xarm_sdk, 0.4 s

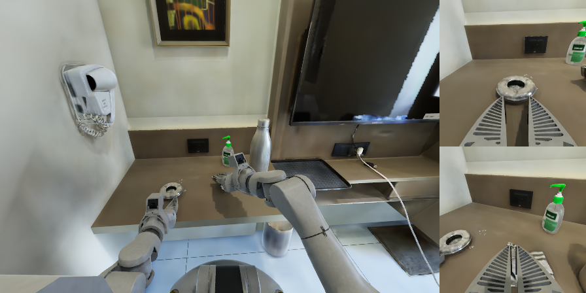R 379 32 85, 76 44 -48, 50 -87 -1, 8. L 302 241 22, 94 8 -34, 8 -100 -1, 45. Base. Camera -241 26 555, 89 1 -46, 0 -100 0
right.set_servo_cartesian([378.6, 31.6, 85.2, -179.4, -61.6, 29.2])
right.set_gripper_position(59)
left.set_servo_cartesian([302.2, 241.1, 21.6, -179.0, -69.9, 3.7])
left.set_gripper_position(321)
base.move(0.0, 0.0, 0.0)

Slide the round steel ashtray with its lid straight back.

right.set_servo_cartesian([377.6, 35.8, 126.2, -179.4, -61.8, 29.2])
right.set_gripper_position(0)
left.set_servo_cartesian([352.3, 247.7, 19.2, -178.3, -69.9, 3.3])
left.set_gripper_position(320)
base.move(-0.1, 0.0, 0.0)
